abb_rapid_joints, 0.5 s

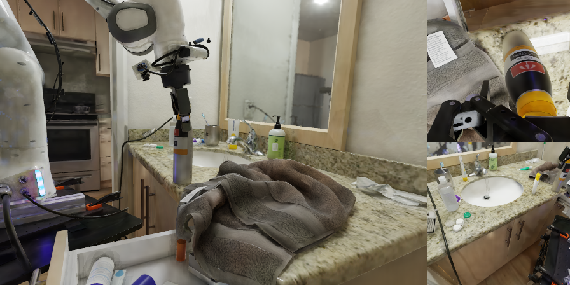R joints -25 -22 -34 -152 -14 143 -10, 371 245 143, 11 14 -98, -77 63 0, 88. Camera 813 -241 205, -57 81 -14, 81 58 4
MoveAbsJ [-24.9,-21.7,-34.1,-151.8,-14.0,142.6,-9.7], vmax, fine, tool0;
g_MoveTo 88.0;

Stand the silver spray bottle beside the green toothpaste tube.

MoveAbsJ [-24.9,-21.9,-34.4,-152.0,-14.4,142.8,-9.7], vmax, fine, tool0;
g_MoveTo 47.7;
